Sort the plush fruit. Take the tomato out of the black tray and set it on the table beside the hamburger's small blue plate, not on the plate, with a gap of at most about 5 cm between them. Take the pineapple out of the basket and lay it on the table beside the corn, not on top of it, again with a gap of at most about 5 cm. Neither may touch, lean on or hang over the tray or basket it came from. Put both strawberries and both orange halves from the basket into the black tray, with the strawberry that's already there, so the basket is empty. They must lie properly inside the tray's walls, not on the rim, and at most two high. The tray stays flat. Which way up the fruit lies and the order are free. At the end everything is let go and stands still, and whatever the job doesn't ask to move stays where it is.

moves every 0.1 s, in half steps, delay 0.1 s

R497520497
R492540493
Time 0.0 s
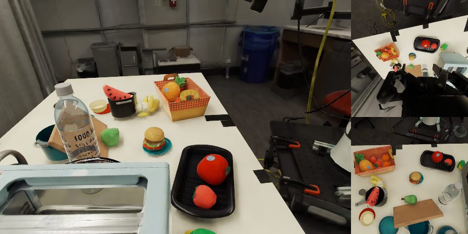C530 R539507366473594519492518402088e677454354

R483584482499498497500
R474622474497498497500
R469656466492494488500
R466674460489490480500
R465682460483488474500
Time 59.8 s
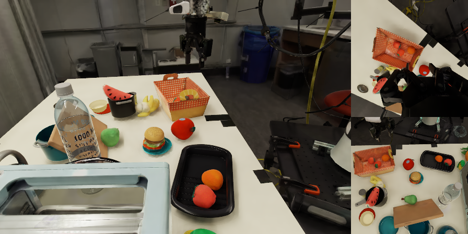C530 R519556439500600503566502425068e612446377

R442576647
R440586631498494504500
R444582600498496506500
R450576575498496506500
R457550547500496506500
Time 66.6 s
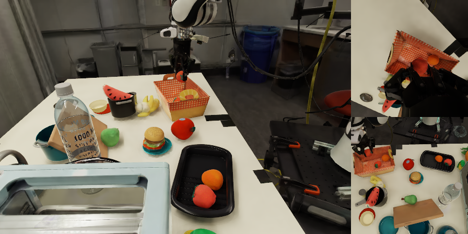C530 R506578468497600501569503428043e591463396

R527486481500504494490
R526484483500504494490
R525484486502504494490
R522486489
R513490495
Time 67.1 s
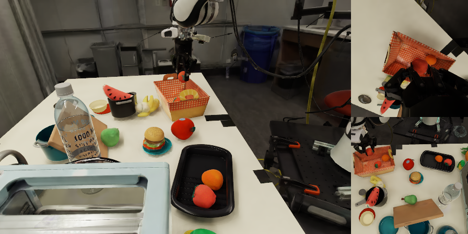C530 R509578466499600501568501427043e592461395

R507496499
R503502503
R500504506
R498506506
R494504504
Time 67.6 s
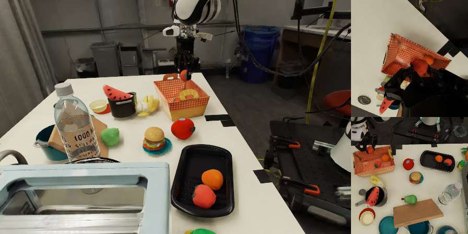C530 R511576465500600501568501427043e593460394

R494504504
R494504504
R494504504
R494504504
R494504504
R495494487
R495484470
R495466427500504500490
R499450387500510500490
R508436348500514500490
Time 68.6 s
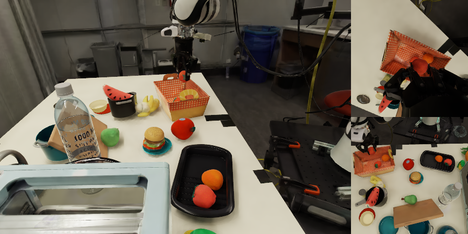C530 R508576461500600502567501426043e593459392

R516426323500518500490
R526444310500522500490
R532464306502526501490
R537494310502528501490
R535516313501530503490
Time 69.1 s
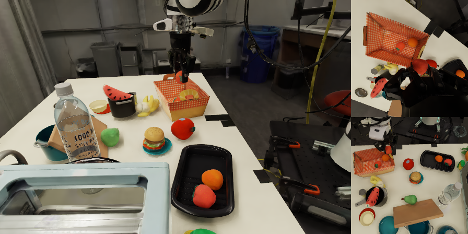C530 R506568430501600501558500419043e601451380

R529534322503530503490
R527542327504532506490
R523548332504532506490
R520548333504532506490
R519550337504530506490
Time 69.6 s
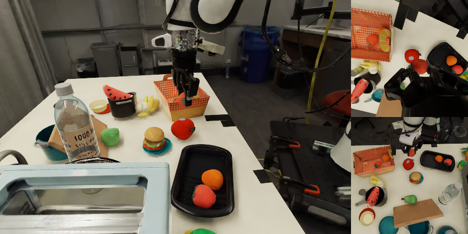C530 R508574399502600501544500410043e606447371

R516552340504530506490
R514554348504526506490
R511556356502524505490
R506558373502520505490
R503560387501518503490
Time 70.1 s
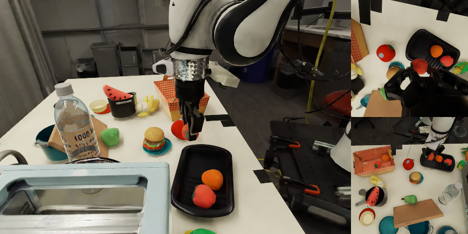C530 R511585367501600503529503404043e604447365

R502558406501514503490
R498556419500510504490
R495558444500508504490
R493564465498506504490
R492564484
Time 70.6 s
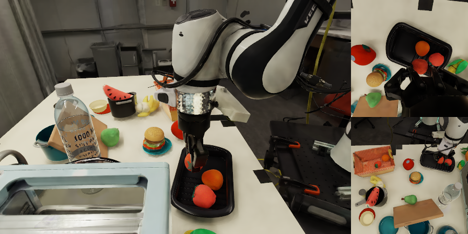C530 R512596348501600505521504402043e596451362

R491566496
R489554500
R487542501
R487524499
R488510497
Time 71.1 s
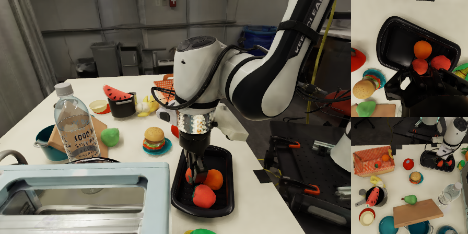C530 R513606347501600504520504402043e589455362

R491502496
R491500496
R492500499
R494500500
R496500500
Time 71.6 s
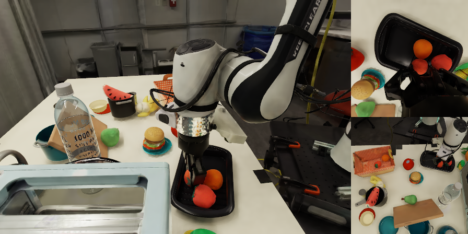C530 R512607347501600504520504402043e588456362

hold
hold
hold
hold
R500500500500500500520
R498500499500500500520
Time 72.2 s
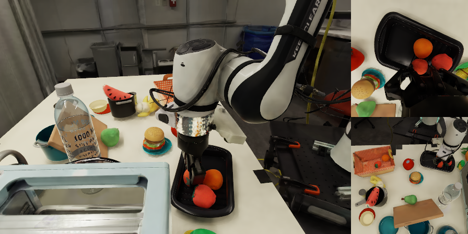C530 R511607347500600504519504402043e588456362

R500500500500500500520
R500498500500500500513
R500480500
R501462498
R501442503
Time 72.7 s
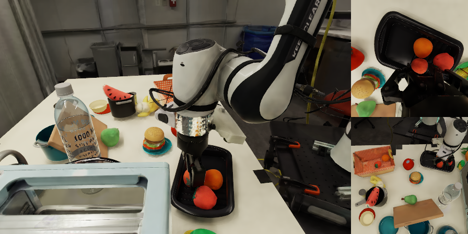C530 R511607347500600504519504402063e588456362

R506424507
R510418539
R513418568500502496500
R512418613498506495500
R512420645496510494500
